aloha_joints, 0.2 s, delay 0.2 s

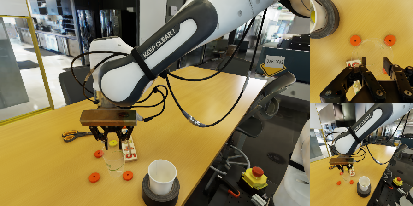R joints 6 6 18 -126 -4 132 68, 501 213 129, 0 0 -100, 67 74 0, 42. Camera 112 459 516, 59 -68 -44, -74 -67 5
[0.098, 0.103, 0.309, -2.197, -0.070, 2.301, 1.179, 0.48]

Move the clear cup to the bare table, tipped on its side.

[0.099, 0.129, 0.306, -2.211, -0.083, 2.340, 1.185, 0.58]
